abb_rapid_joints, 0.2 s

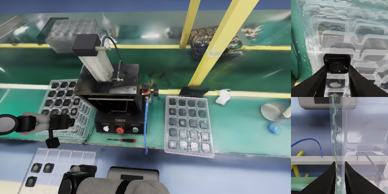R joints -60 14 -96 -103 -38 2 -68, 254 90 69, -1 -1 -100, 1 100 -1, 12. L joints -54 52 -68 -82 -71 -39 -32, 471 267 87, 26 1 -97, -10 99 -1, 31. Camera 350 -176 671, 43 7 -90, 6 -100 -5
T_ROB_R: MoveAbsJ [-59.7,14.2,-96.2,-103.5,-38.4,2.2,-67.5], vmax, fine, tool0;
T_ROB_R: g_MoveTo 12.2;
T_ROB_L: MoveAbsJ [-54.0,52.2,-67.6,-82.3,-71.2,-39.3,-31.8], vmax, fine, tool0;
T_ROB_L: g_MoveTo 31.2;

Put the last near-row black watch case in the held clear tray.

T_ROB_R: g_MoveTo 0.0;
T_ROB_L: MoveAbsJ [-54.4,52.1,-67.6,-81.9,-70.8,-40.2,-32.3], vmax, fine, tool0;
T_ROB_L: g_MoveTo 30.6;
